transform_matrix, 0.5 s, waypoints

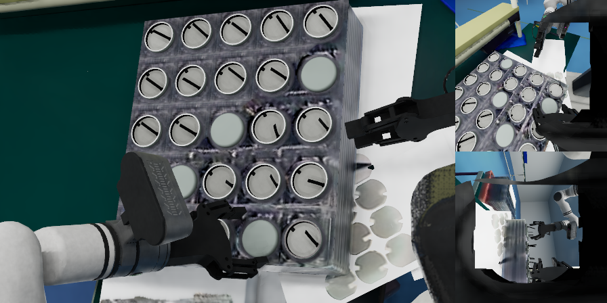R 301 118 136, 9 100 0, 0 0 100, 32. L 234 295 109, 9 -44 -89, -98 -18 -1, 62. Camera 3 16 902, 38 30 -87, -21 -89 -40
right matrix: -0.996 0.002 0.087 0.301 0.087 -0.004 0.996 0.118 0.003 1.000 0.004 0.136; gripper: 0.032
left matrix: 0.154 -0.984 0.094 0.234 -0.880 -0.179 -0.440 0.295 0.449 -0.015 -0.893 0.109; gripper: 0.062

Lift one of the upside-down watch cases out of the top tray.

right matrix: -0.996 0.002 0.088 0.301 0.088 -0.005 0.996 0.118 0.002 1.000 0.005 0.136; gripper: 0.031
left matrix: 0.155 -0.983 0.096 0.235 -0.880 -0.182 -0.439 0.286 0.449 -0.016 -0.893 0.100
